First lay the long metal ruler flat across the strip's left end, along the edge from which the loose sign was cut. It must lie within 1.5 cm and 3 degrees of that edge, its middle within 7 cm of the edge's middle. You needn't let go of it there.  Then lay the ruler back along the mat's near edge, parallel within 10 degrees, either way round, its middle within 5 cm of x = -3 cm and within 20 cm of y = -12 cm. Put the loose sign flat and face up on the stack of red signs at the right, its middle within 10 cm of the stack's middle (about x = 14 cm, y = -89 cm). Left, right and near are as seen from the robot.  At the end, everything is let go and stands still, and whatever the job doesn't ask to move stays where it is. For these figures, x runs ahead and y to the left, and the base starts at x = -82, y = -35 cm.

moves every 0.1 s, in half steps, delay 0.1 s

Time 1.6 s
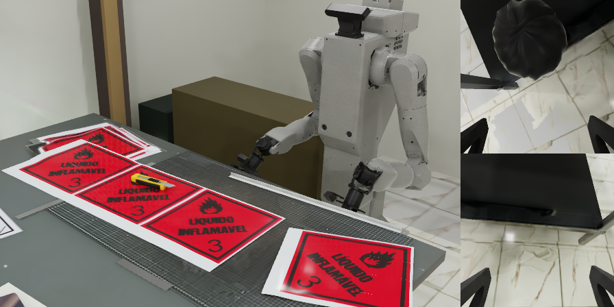C524 R506785801440561449427483566090e615752906 L594768680458583463472527592089e683762776 E500529

R552482553 L541404509501524475500e528482414
R551482554 L540410502498522477500e532478413
R552482555 L534420499495520480500
R551484551 L527436503495518483500
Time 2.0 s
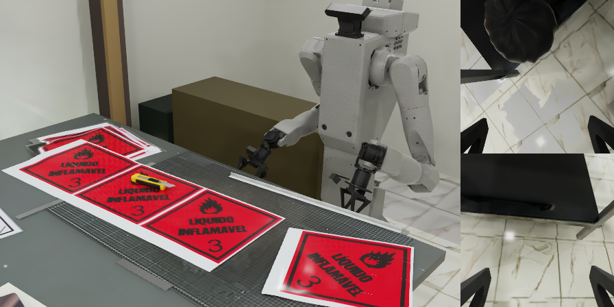C524 R515781811440561449427483566090e625744916 L601751683466589470490528595089e688757762 E500529

R543488539 L535436512500522479500e612398400
R534486532 L548422508497528479500e620366398
R517484517 L539436505500518479500e585382433
R512484513 L538446506501516477500e574382442
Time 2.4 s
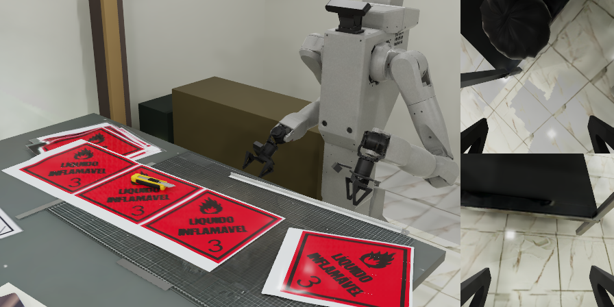C524 R522780819440561449427484566090e632732922 L605742685470592474503529596089e701745749 E500529

R508486506 L538440512503518476492
R503484500e509442484 L542426508501518477492
R500486497e508448479 L540426502500516479500
R502488496 L541422504500516479500e562352434
